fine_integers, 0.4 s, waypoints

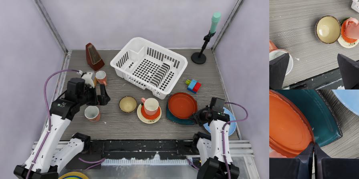R 161 -293 69, 44 8 -89, -80 -41 -43, 2. L 210 203 227, 65 -36 -67, -20 -93 31, 89. Camera -168 14 966, 50 2 -87, 0 -100 -2
16069,-29335,6854,-23509,14923,-4811,249,20957,20265,22716,25767,-1010,10264,8900

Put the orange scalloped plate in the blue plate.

13555,-33197,9149,-22402,17480,-4436,0,20965,20262,22734,25761,-1012,10272,8900
